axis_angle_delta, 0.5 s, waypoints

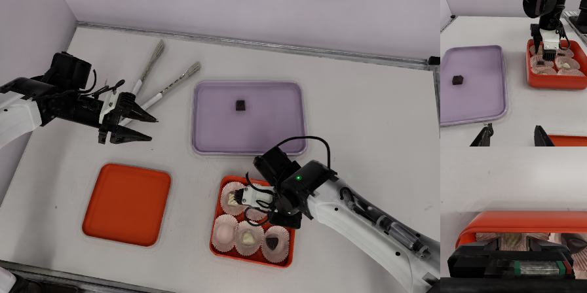R 274 -126 28, 1 2 -100, -100 3 -1, 31. L 377 188 169, 1 -92 -39, -100 -1 0, 35. Camera 131 -14 758, 36 7 -93, 15 -99 -1

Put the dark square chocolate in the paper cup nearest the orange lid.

right position: 1.0 0.4 8.1; rotation: 0.47 -0.33 -0.82 4.0; gripper: 2.9
left position: 0.0 0.0 0.0; gripper: 3.5
